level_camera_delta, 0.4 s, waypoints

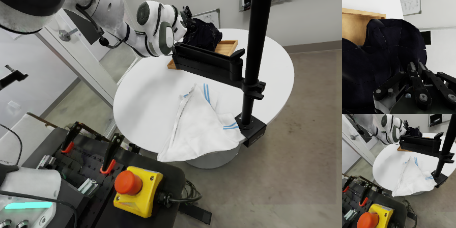R 17 300 799, 48 53 70, 33 -85 41, 9. Camera 451, -25 74 62, 95 32 0

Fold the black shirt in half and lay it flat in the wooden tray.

R467553430482505508491
